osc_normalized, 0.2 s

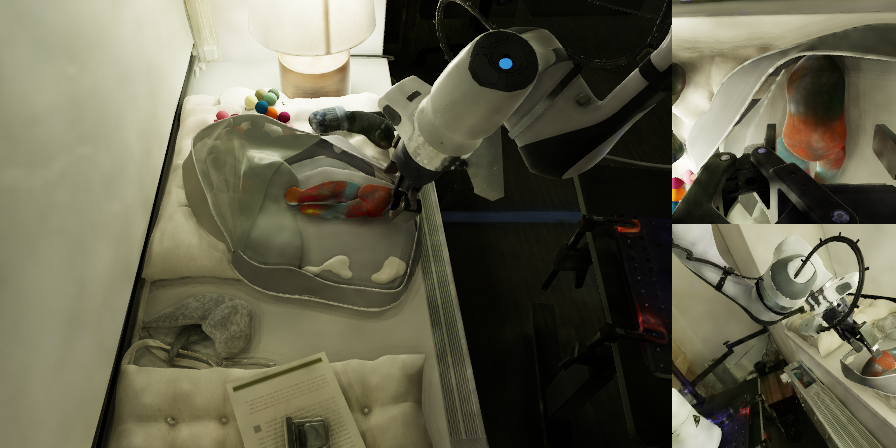R 569 -45 130, 28 -26 -92, -7 95 -29, 72. Camera 582 513 744, 8 -62 -78, -99 -13 0

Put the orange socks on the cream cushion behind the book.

[0.030, -0.027, -0.087, 0.000, 0.000, 0.000, -0.65]
